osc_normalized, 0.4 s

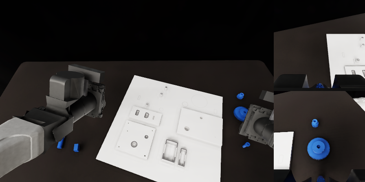R 398 -411 29, 65 -27 -71, -38 -93 0, 36. L 469 88 86, 76 -28 -59, -34 -94 2, 11. Camera 175 -36 559, 59 0 -80, 0 -100 -1

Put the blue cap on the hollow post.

[0.000, 0.000, 0.000, 0.000, 0.000, 0.000, 0.04, 0.034, -0.284, -0.014, -0.018, -0.053, -0.116, 1.00]
